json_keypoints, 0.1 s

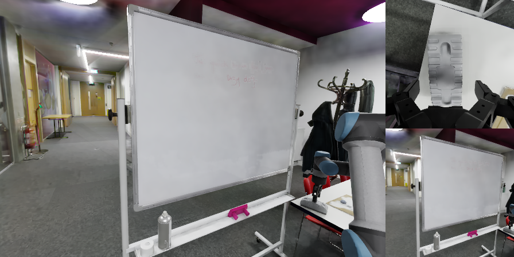R 493 -399 70, 0 0 -100, 26 -97 0, 85. Camera -25 797 639, 87 -48 -14, -48 -88 3
{"arm": {"points": [493.5, -398.2, 190.0, 479.9, -348.1, 69.8, 506.9, -449.5, 70.3]}}

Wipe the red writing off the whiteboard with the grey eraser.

{"arm": {"points": [496.9, -390.7, 187.0, 482.3, -340.7, 66.9, 511.2, -441.5, 67.2]}}
